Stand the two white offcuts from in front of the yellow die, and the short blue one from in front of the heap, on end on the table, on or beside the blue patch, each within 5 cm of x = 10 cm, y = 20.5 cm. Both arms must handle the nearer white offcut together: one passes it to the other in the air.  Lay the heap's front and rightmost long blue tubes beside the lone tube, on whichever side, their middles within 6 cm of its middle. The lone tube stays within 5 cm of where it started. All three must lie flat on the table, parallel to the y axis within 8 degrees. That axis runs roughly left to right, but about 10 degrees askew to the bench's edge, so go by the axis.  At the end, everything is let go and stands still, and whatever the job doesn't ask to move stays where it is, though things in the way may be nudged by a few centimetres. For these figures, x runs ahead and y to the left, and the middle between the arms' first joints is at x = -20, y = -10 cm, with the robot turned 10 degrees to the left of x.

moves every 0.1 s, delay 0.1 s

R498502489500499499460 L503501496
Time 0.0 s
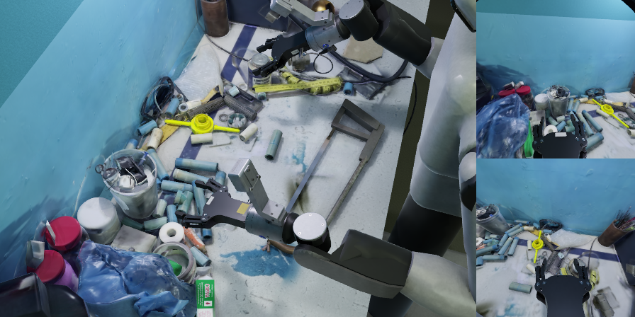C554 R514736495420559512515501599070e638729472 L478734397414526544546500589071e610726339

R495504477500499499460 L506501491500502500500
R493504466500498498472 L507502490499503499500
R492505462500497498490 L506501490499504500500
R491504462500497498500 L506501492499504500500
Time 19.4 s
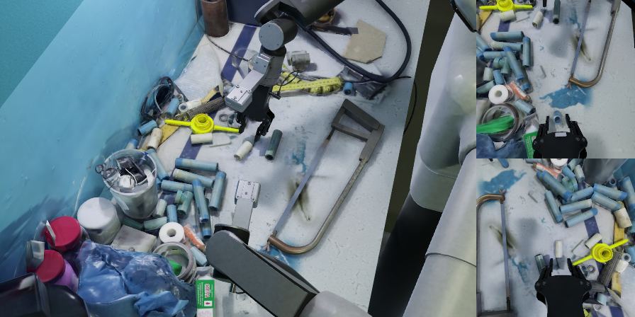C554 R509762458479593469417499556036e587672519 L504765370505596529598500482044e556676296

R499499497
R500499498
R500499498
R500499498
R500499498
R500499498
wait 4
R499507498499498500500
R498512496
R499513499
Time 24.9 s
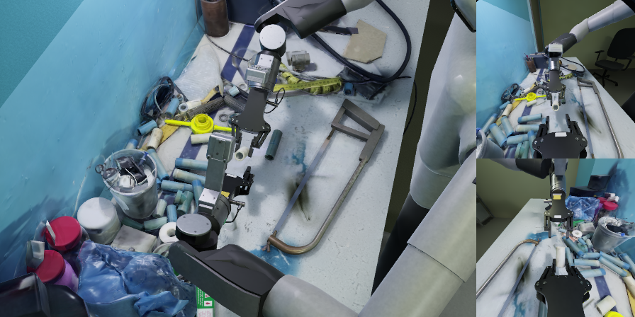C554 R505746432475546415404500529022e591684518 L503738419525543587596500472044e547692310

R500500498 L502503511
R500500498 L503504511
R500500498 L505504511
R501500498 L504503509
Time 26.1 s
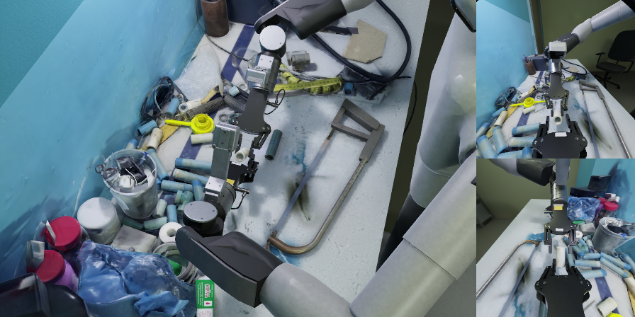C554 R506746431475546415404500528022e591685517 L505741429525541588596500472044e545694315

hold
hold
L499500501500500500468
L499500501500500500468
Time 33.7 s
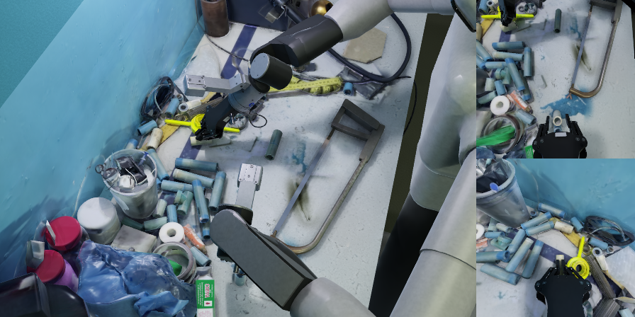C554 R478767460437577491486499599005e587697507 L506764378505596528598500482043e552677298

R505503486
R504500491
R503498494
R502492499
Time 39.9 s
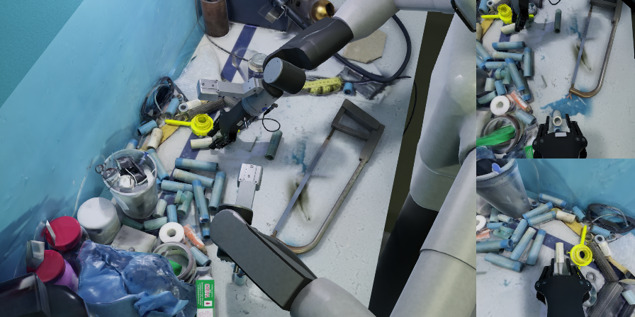C554 R486769459439579493489500599030e590698509 L506764378505596528598500482043e552677298

R498504499
R499502499
hold
hold
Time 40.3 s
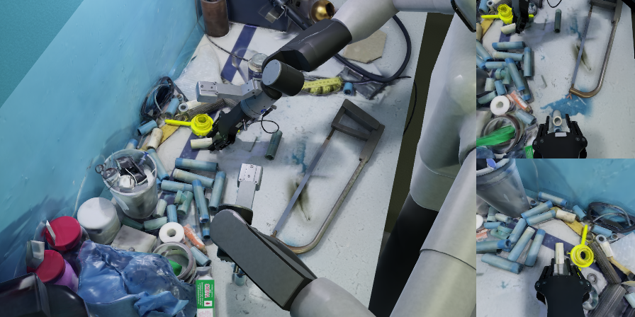C554 R485770459439579493489500599030e590698509 L506764378505596528598500482043e552677298

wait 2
R500500499500500500481
R500500499500500500481
R500500500500500500487
R500499500500500500490
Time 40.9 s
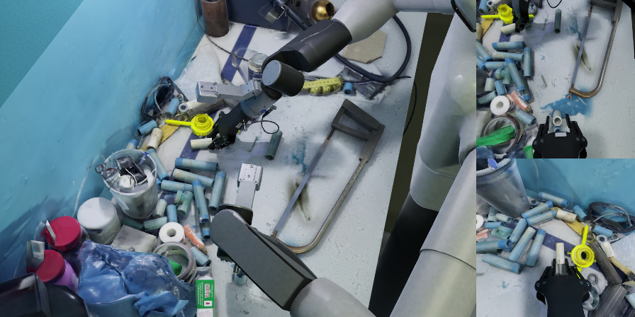C554 R485770459439579493489500599021e590698509 L506764378505596528598500482043e552677298

R500499500500500500490
R500500500500500500491
R500489500 L500489500
R500479500 L500477500
R499472498498496503490 L497473505
R501473497497492505490 L496476509502501501500
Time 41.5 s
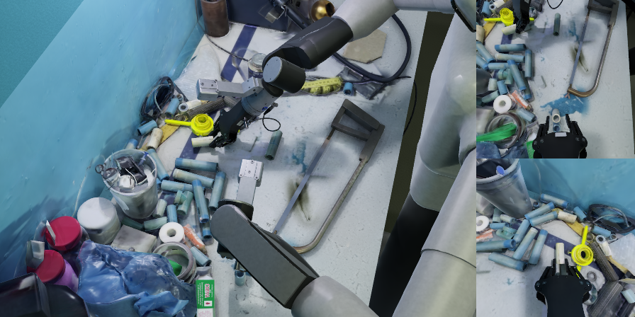C554 R486768458440579493488500599021e590697509 L506760378506596528598499483043e553675298

R506477495495488507490 L497480514504501500500
R509479491494485508490 L497482516505501499500
R512484489494484508490 L497485519507501499500
R513486488494485508490 L496486520509501498500
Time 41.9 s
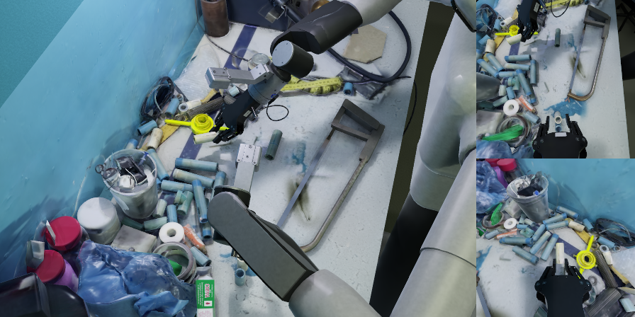C554 R489757453435571473468507595021e596693516 L505751383507594533598499482043e552674298

R514489487494485508490e518496510 L496488519511501498500
R515490486494484508490e517498508 L496489519513501497500
R516493485493484508490 L497491519515502496500
R515494486493484508490 L496492520516502496500
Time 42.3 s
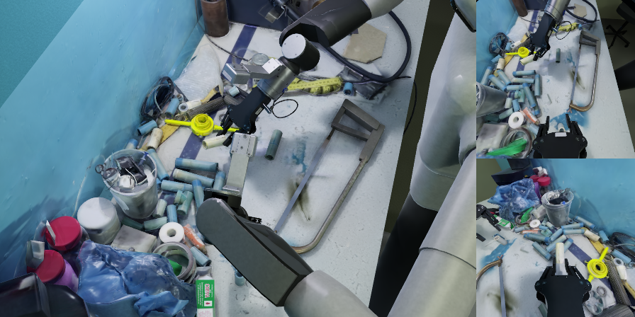C554 R494752446436559451446510583021e602691520 L505746391511587549598499479043e551676299

R515498488494485508490 L496493520516501496500
R513498490494485508490 L496493520516501496500
R512499491493484507490 L497494520516501496500
R509499493494484507490 L497494520516502496500
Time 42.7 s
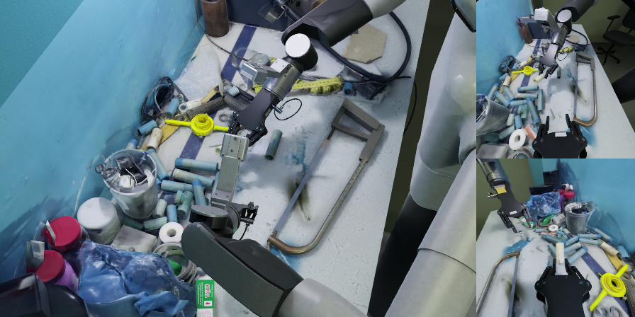C554 R500749439443545431426510567021e604691521 L503742400517572567597499476043e551679300

R507499492494485508490 L497495521516502496500
R506498492493485508490 L498495521515501496500
R506500493493484508490 L499496521513501496500e493510511
R505500494494484508490 L499496521511501496500e491510512
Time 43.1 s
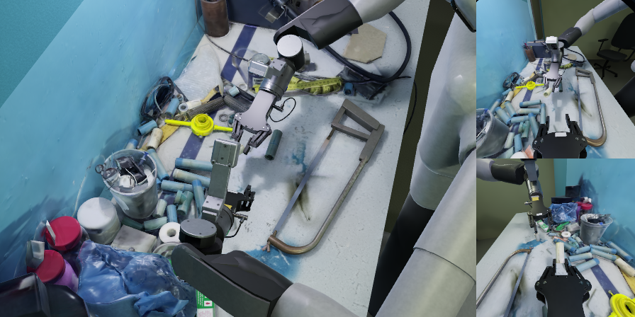C554 R504747436457531415412506547021e600693518 L503739408522554581597500474043e549684304

R503501495495487507490 L498498522508501498500
R501499496495489506490 L499497523508501499500
R500498497497494503490 L501498523506501499500
R499499498 L502501522504501498500
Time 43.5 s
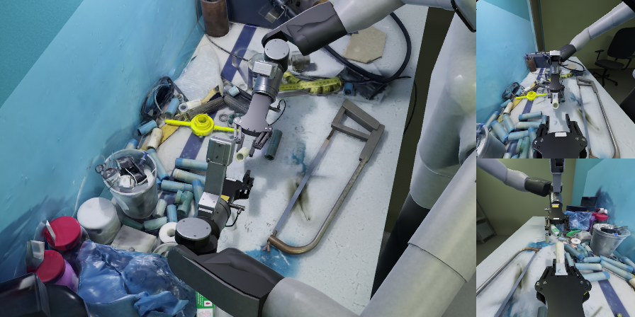C554 R506747433471521407404501530021e594697513 L502737417525543587596500473043e547688308

Re501504498 L502501514
Re501504498 L502502512
L501503512
L502503511
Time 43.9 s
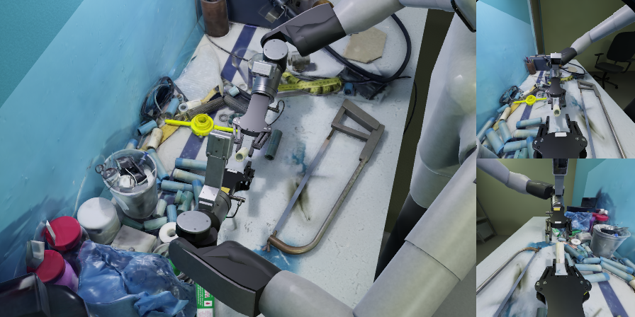C554 R506747433471521407404500529021e594698512 L503738422526541588596500472043e545691311

L502503509
L501504507
L502504508
L501503506
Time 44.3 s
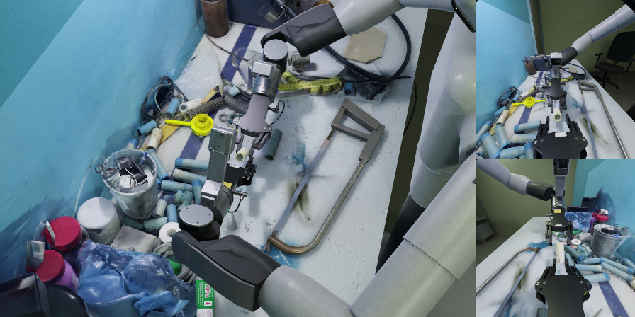C554 R506747433472521406404500529021e594698512 L504739426526540588596500472043e544692313

L501503506
L501503506
L502503506
L501502504
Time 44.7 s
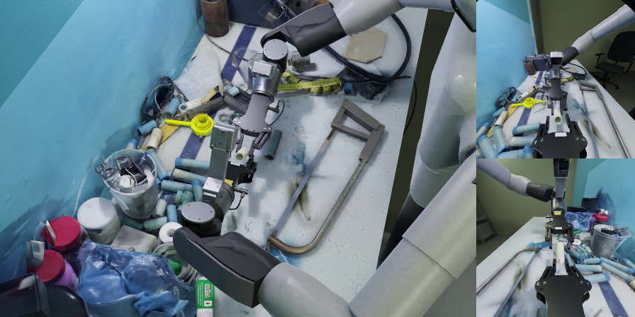C554 R506747433472521406404500529021e594698512 L504740428526540588596500472043e544693314

L501501502
hold
hold
hold
L500501501500500501468
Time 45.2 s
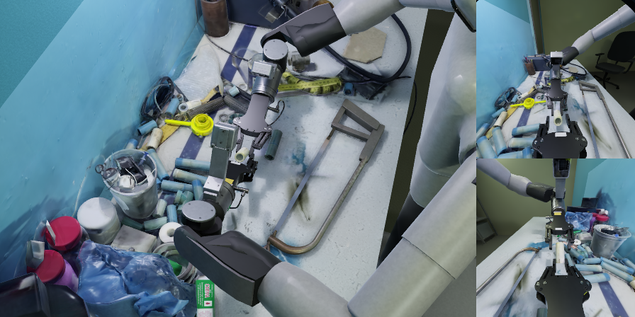C554 R506747433472521406404500529021e594698512 L505740428526540588596500472043e544693315

L500501501500500500468
L501500500500500500478
L500500500500500500490
L500500500500500500490
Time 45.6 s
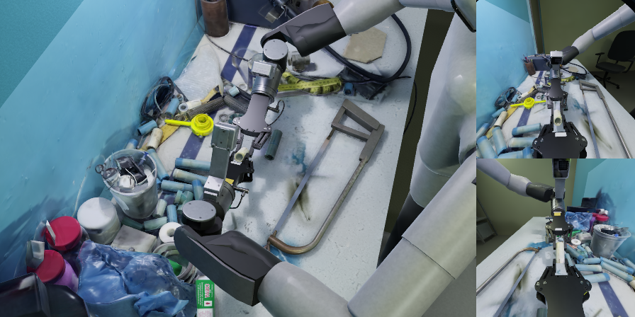C554 R506747433472521406404500529021e594698512 L505741429526541588596500472022e544693315

L500500500500500500490
R500500500500499500521
R500500500500499500521
R499499500500500501516
R498499501
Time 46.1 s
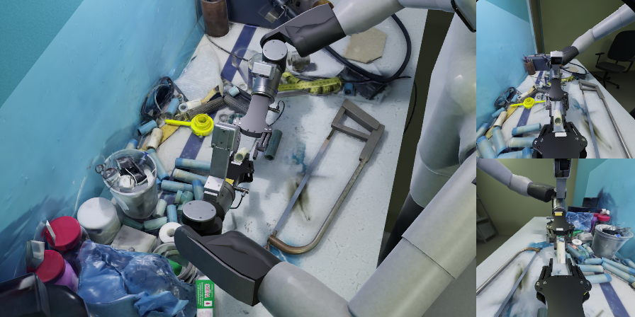C554 R506747433473521406404500528039e594698512 L505741429526541588596500472022e544693315

hold
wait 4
R503499509 L497496491
R505497517 L495492482
R506497521505501498500 L494494473497499501490
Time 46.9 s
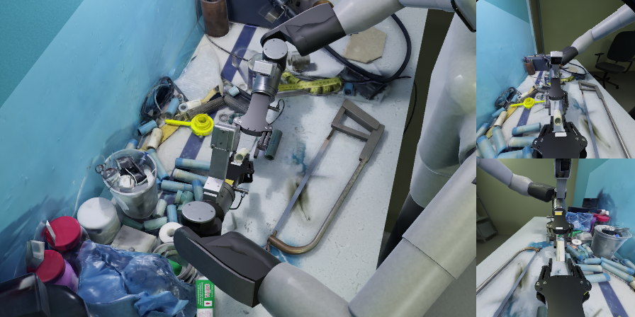C554 R507747434473521406404500528040e594698512 L505740428526541588596500472022e544693314

R507498519510501497500 L496498470494499502490
R509498517515500496500 L500502468490499503490
R510499517517500495500 L501505468486499504490
R511499516518500495500 L502507470483498505490
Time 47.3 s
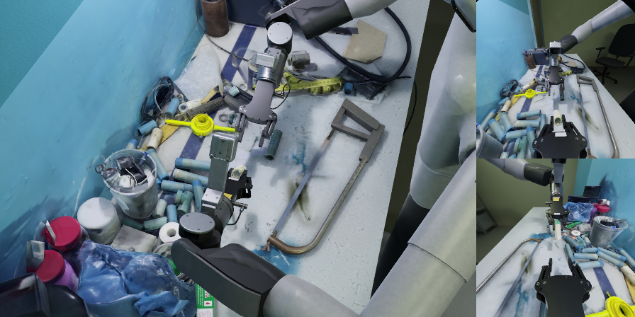C554 R510747442474537411404501529040e599691519 L503740415523550583596499473022e547687307

R512500515519500495500 L503508470482498505490
R513500514518499495500 L504508470481498505490
R512500513518499495500 L504509471481498505490
R512503513519500495500 L504510472482499505490
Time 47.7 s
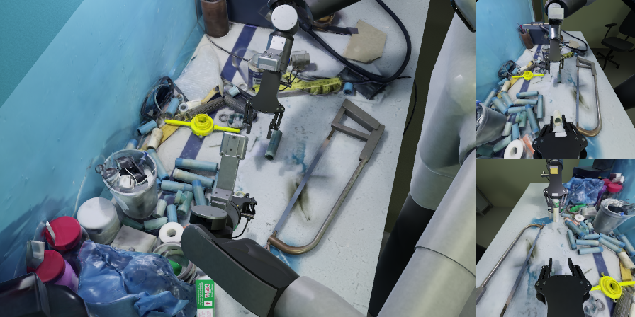C554 R514749448477559422404501529040e601683524 L504744404518569570597498477022e549680302

R512502512518500495500e502490504 L504512472482499505490
R513504511518500495500e500493502 L505514474481498505490
R513504510518500495500 L505514476481498505490
R512507509518499495500 L505515481483499504490
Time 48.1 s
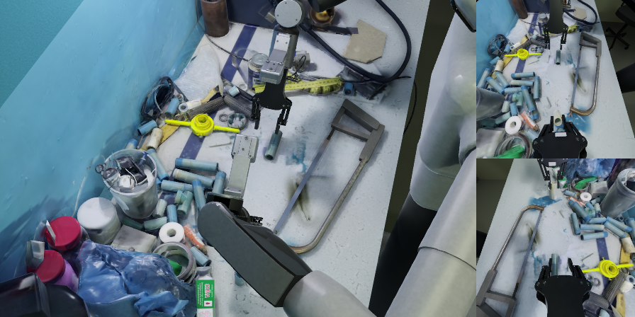C554 R520752455483581445405501530040e601678525 L506750392510588546598500480022e550676299

R510508507517499495500 L504515486486499503490
R507505501510499497500 L503510494492500502490
R505507499510499497500 L503509498495500501490
R504512502514499496500 L501511497496500501490
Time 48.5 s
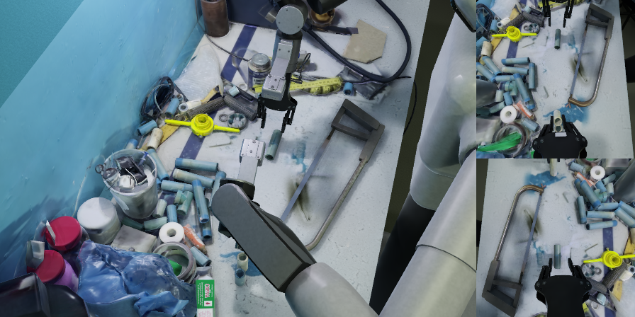C554 R523755458488592463405500530040e597675524 L507755386505595530598500482022e549676300

R504508498511498496500 L502510498497500500490
R502506496508499497500 L500509499
R500507498507500498500 L500509499
R500508497507499498500 L500509499
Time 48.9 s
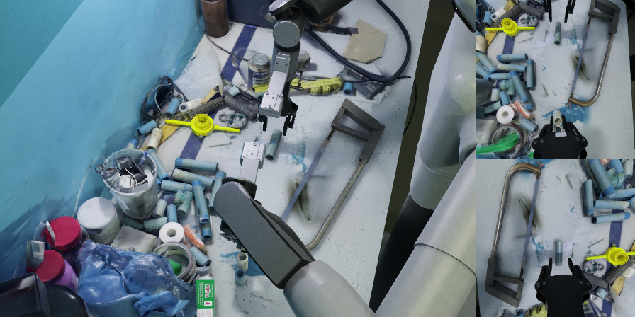C554 R525759459493597477405500530040e591674521 L507758386505596527598500482022e548677302

R500505499505500499500 L501507499
R500505498 L500507499
R500506498501500499500 L500508499
R501508498 L500508499
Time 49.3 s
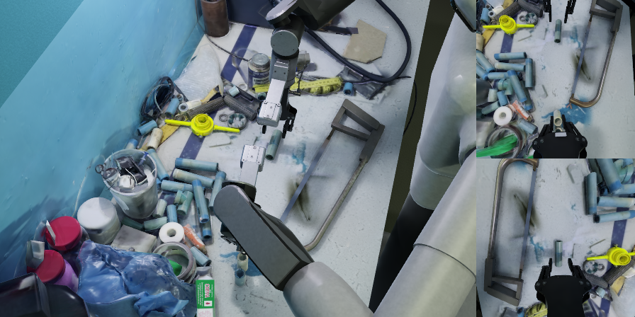C554 R524761459494598483405499530040e588674519 L507761386505596527598500482022e548678302

R502506498 L501505499
R502503499 L500503499
R501501499 L500502499
R501501499 L500502499
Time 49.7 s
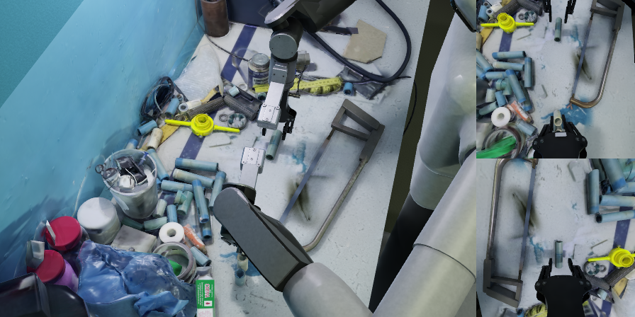C554 R524762458495598483405500530040e587675519 L507762386505596527598500482022e548679302

R501501499
R501501499
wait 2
L500500499500500500523
L500500500500500500523
L500500500500500500518
hold
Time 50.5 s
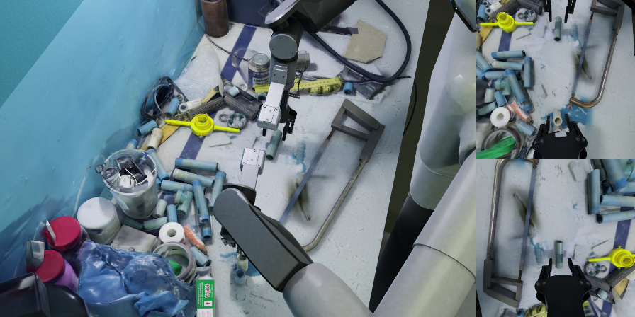C554 R525762458495598483405500530040e587675519 L507763386505596527598500482040e548679302

hold
hold
R500507498
R500513497
R501512497
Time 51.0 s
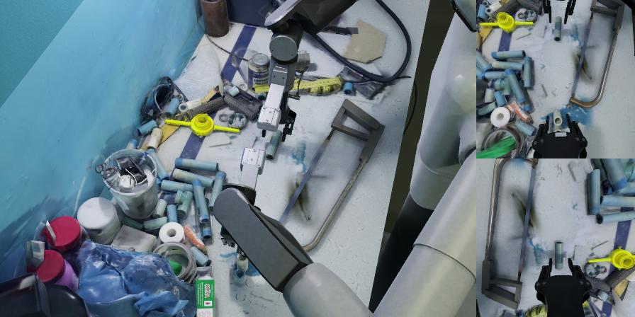C554 R524764458495598483404500530040e587676518 L507763386505596527598500482044e548679302

R500510499
R499509499
R500509499
R500507499
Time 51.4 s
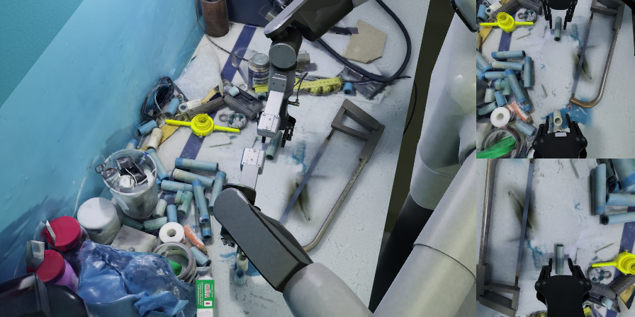C554 R524767457495598483404500530040e586678517 L507763386505596527598500482044e548679302

R500506500
R500507500
R500508500
R500505500
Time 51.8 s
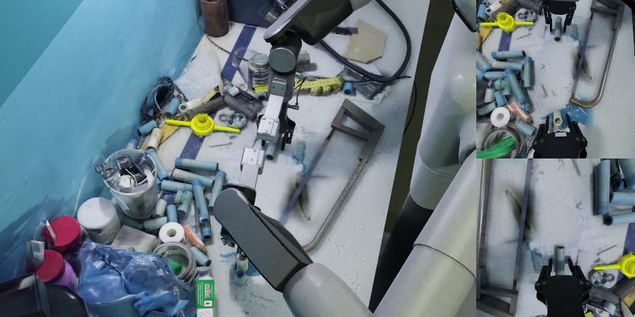C554 R524770457495598483404500529040e586679517 L507763386505596527598500482044e548679302

hold
hold
hold
hold
R500500500501500500472
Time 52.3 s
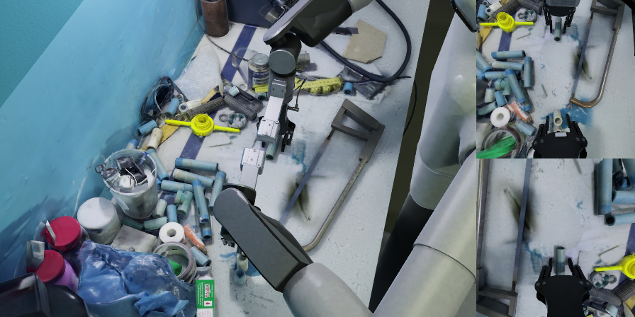C554 R524771457495598483404500530040e586680516 L507763386505596527598500482044e548679302

R500500500501500500472
R500499500500500500481
R500499500500500500490
R500499500500500500490
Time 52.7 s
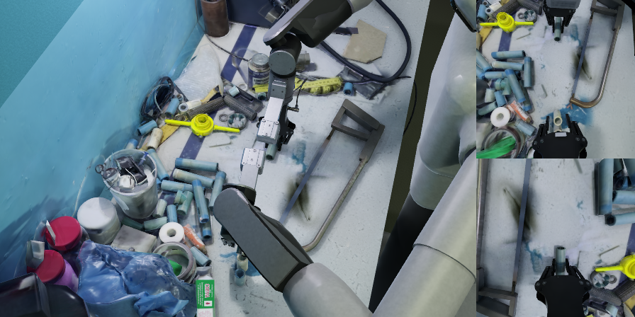C554 R524771456495599484404500529023e586680516 L507763386505596527598500482044e548678302

R500499501500500500490
R500496501 L500489500500500500491
R500492500 L500478500500500500492
R500492499500501500490 L495473513500500501494
R499495499 L491475525
R500497500500502501490 L491479530
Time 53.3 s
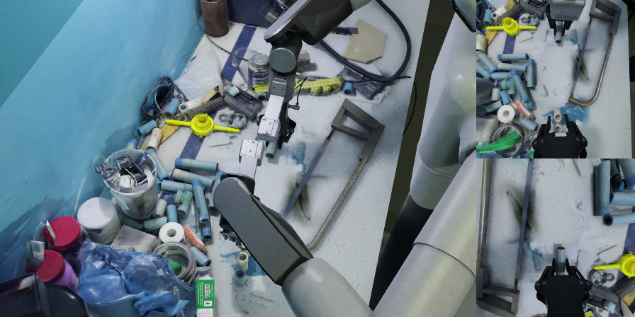C554 R525769456495599484405500530023e586679517 L507756388505596526599499483036e546677303

R500497499 L488487531
R501498498500502500490 L487494534
R501499498500502499490 L489496538
R500500498 L493497524e483496519
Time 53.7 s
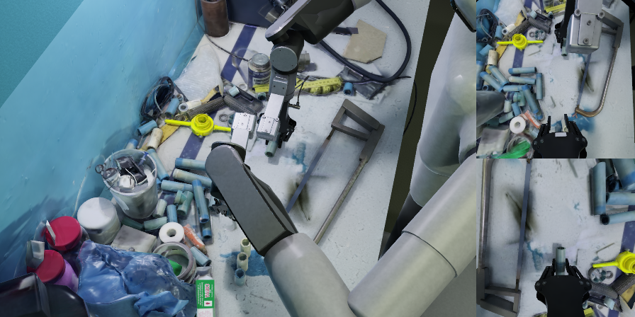C554 R524768456494599484405500532023e586679517 L502752400505596526598500483036e539680312

R500500496499502500490 L493498523499500500500e483494520
R501500496499504500490 L488500527
R502500496500503500490 L490499531
R502500497500504500490 L491501530499501501500
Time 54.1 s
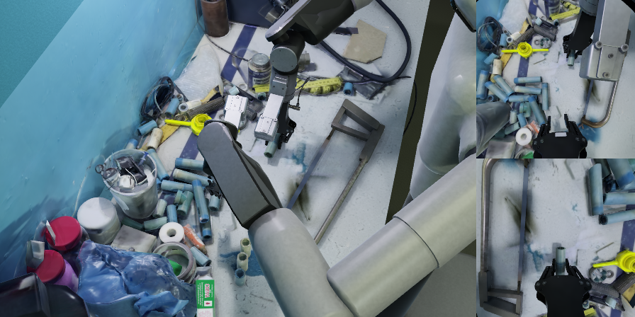C554 R524768455494598484406500535023e586680517 L499752409505597526599500483036e533680320

R501500496500505500490 L490503532
R502501495499505500490e499501499 L491504534498501500500
R502502494499505500490e499500499 L491505529e486494532
R501501496500504500490 L492505524498500500500e489492527
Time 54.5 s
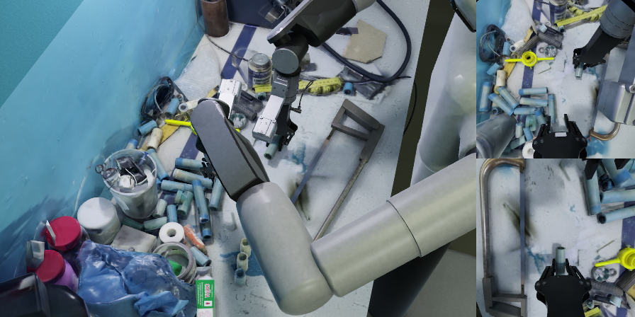C554 R525768454492598484409500543023e587681516 L495754423504597524598500482036e527681334

R501501496500503500490 L492506519
R502501496 L496503513
R502502496500501499490 L498505509
R501502496500502499490 L498507508499500501500
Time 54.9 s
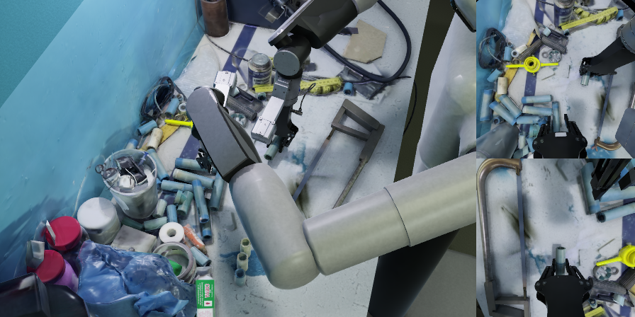C554 R525768453492599485411500546023e587682516 L493756429504597522598500482036e524680342

R500502496 L499507507
R501503497 L501508505
R500503498e497495500 L500508502e498497504
R501503498e496494500 L501508502e498497504
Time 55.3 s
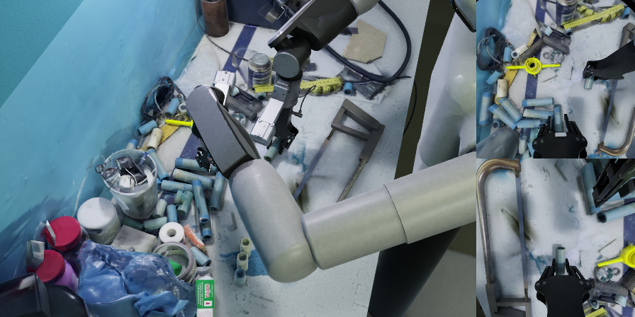C554 R525768452492599485412500547023e586683516 L492758431503598521598501482036e524681344

L499504501
R499503499 L499503502
R499506499 L500505502
R500508499 L501506501
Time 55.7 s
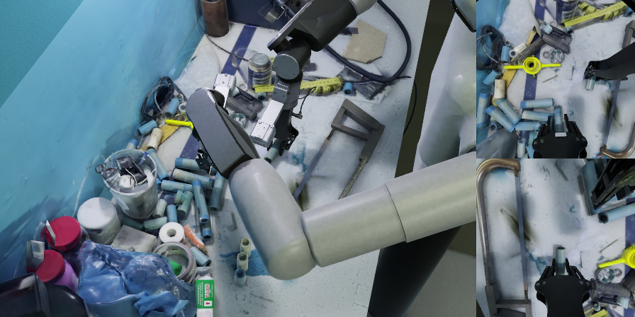C554 R525770452492599485412500547023e585681515 L492761432503598521598501482036e524681345

R501506499 L502504501
R501503499e498496500 L501502501
Re498495501
hold
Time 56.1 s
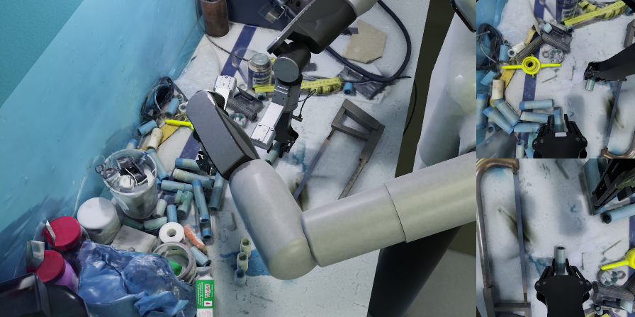C554 R525771452492599485412501548024e585682515 L492762432503598521598500482036e524682346

hold
R500500500500501501514
R500500500500501501511
R502500499500500500508
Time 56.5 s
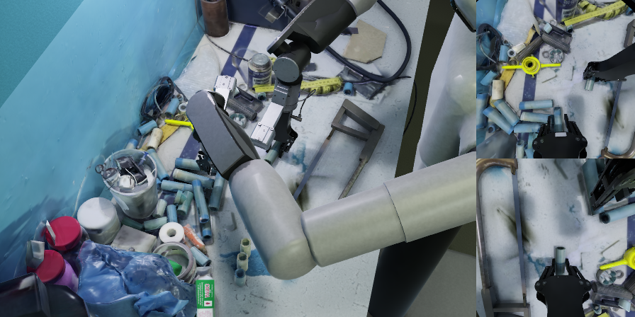C554 R525771452491598485412499548029e585681515 L492762432503598521598500482036e524682346

hold
hold
hold
hold
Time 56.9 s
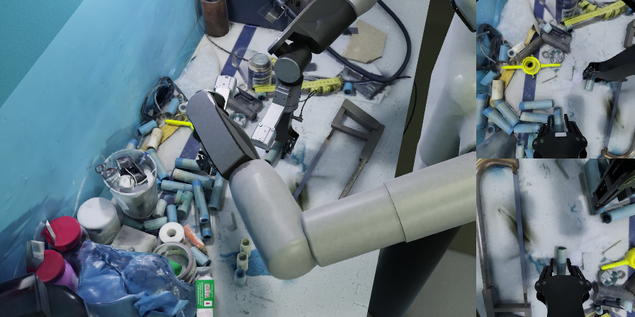C554 R526771452492599485412500548033e585681515 L492762432503598521598500482036e524682346

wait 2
R500498502 L500503501
R501496503 L500505501
R501496504 L501507502
R502496503 L501507502
R502495503e499489503 L501508502500499500500
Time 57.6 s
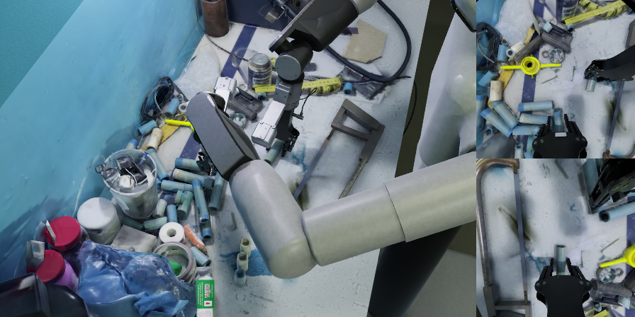C554 R526770453491599485412499548033e586680516 L492764433503598521598500482036e524683347

R502495503e499488503 L501508502
R499496505 L501506502
R501496505 L500505502
R503495504 L499505501
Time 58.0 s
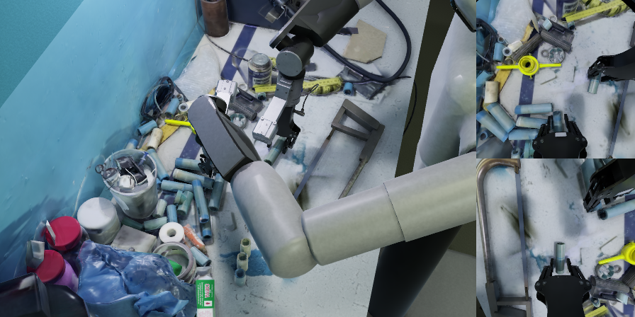C554 R526768454491599485412499548033e586677517 L493767433503598521599500483036e525684348

R503494505 L500505501
R503494505e500488504 L500505501
R503495505e500486503 L500506501
R501494506 L499506500
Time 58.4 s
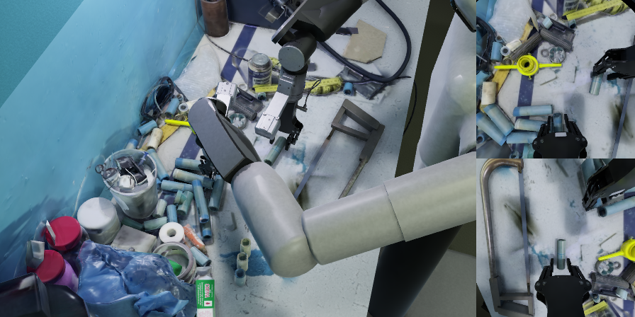C554 R528766455492598485412500548033e587675519 L493769434503598521599500483036e525685348

R501494506 L500506500
R501496504 L500504500
R500498501
R500500500
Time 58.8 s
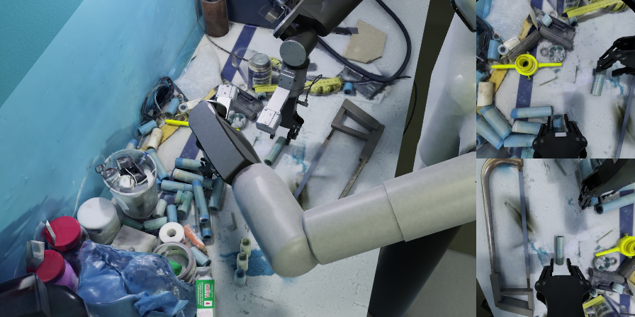C554 R528765457491599485412499548033e587672520 L493771434503598521599500483036e525686349

hold
hold
L499500500500500500478
L499499500500500500478
L500499500500500500484
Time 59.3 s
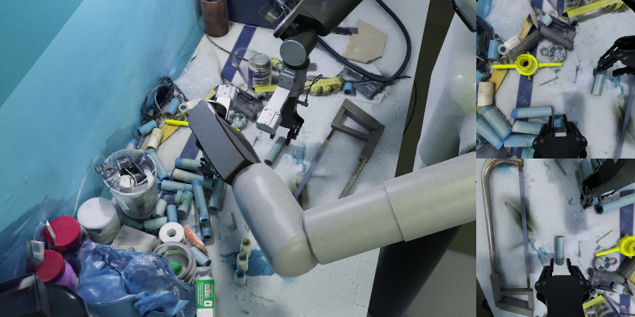C554 R528765457491599485412500548033e588672520 L493771434503598521599500483026e525686349

L500499500500500500490
L500499500500500500490
L500500500500500500490
R506491507499501500500 L500488500
R513483514 L501476500
R513479521498502502500 L510472507
